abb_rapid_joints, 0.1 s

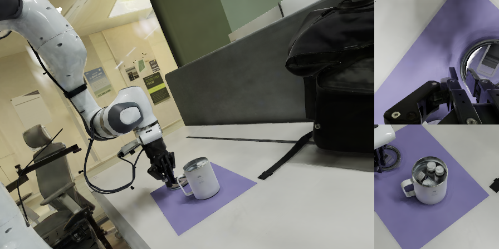R joints -8 23 11 -144 -16 165 80, 441 42 41, -2 -2 -100, 89 46 -3, 20. Camera 174 -697 364, 48 85 -20, 76 -52 -38
MoveAbsJ [-8.0,23.4,10.9,-144.5,-16.2,165.4,80.0], vmax, fine, tool0;
g_MoveTo 20.3;

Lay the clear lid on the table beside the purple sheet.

MoveAbsJ [-5.6,26.6,8.8,-143.7,-17.6,168.9,82.1], vmax, fine, tool0;
g_MoveTo 20.6;
